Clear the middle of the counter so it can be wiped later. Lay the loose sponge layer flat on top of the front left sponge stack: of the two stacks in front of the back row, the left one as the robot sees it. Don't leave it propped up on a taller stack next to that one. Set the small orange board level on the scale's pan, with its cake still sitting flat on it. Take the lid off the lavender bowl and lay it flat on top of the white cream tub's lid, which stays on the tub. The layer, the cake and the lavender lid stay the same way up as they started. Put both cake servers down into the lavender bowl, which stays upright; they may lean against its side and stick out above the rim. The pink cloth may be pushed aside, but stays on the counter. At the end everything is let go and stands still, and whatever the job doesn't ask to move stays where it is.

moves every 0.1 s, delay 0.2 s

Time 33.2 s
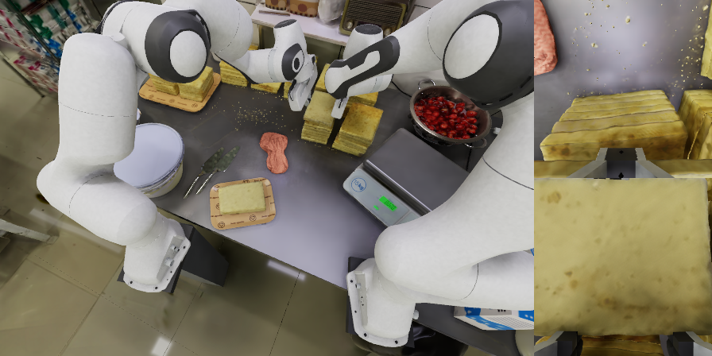C561 R566671411498600500539501592059e587551318 L539672420534593485539501592000e451567353

R495508502 L511507497
R494503502 L510502497
R492503502 L508502497
R492505502 L508504497
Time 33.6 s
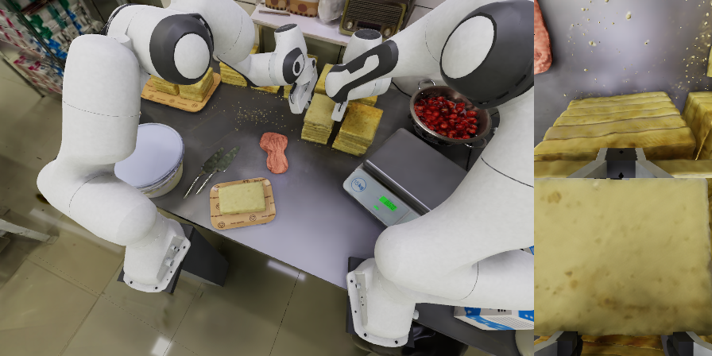C561 R567674411498600500539500592059e587553319 L540675420534593485539501592000e452569353

R492507502 L508506497
R492504503 L508503498
R491500503 L507499498
R491499503 L507498498
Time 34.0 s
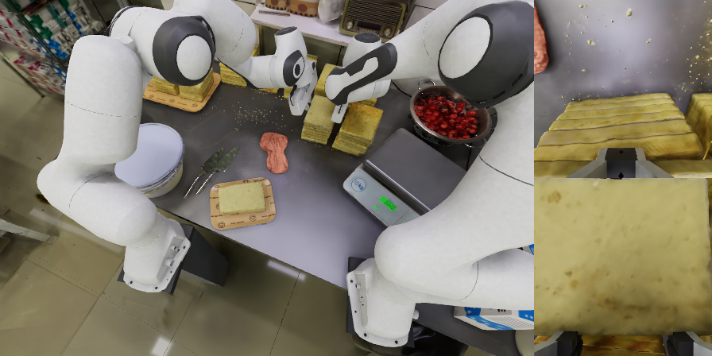C561 R567676411498600500538501592059e587553320 L540677419534593484539501592000e453570354

R491499502 L507499497
R491499502 L507499497
R491499502 L507499497
R491499502 L507499497
R491499502 L507499497
R491499502 L507499497
R497499499 L502498499
R503498497 L496497501
R503483497 L494491502
R501468497 L492486503
R499470497 L494487503
